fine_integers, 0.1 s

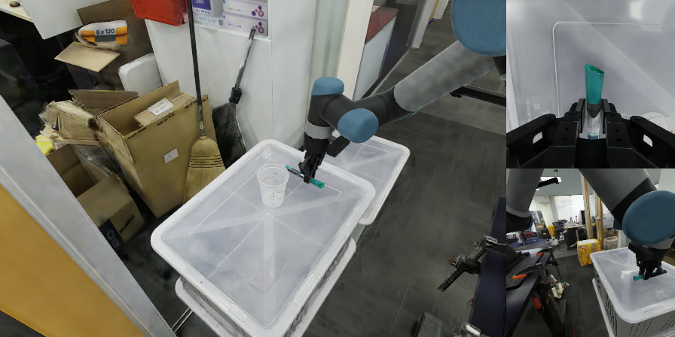R 635 -188 58, 1 14 -99, 6 99 14, 18. Camera 385 408 713, 44 -56 -70, -81 -58 -5
63533,-18830,5828,966,31295,2227,1756

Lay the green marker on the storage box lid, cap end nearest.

63542,-18415,2684,1088,31266,2195,0
